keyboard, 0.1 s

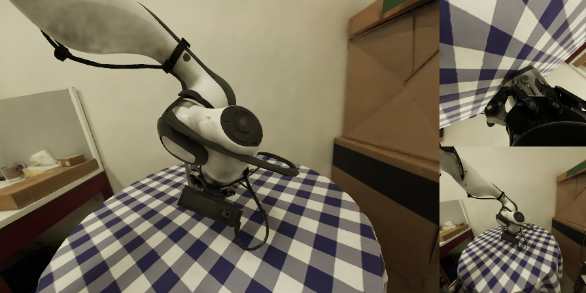R -75 267 454, -31 68 66, -87 -49 10, 52. Camera 336, -4 27 96, 99 14 0

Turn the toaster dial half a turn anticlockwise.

> a1 f3 w2
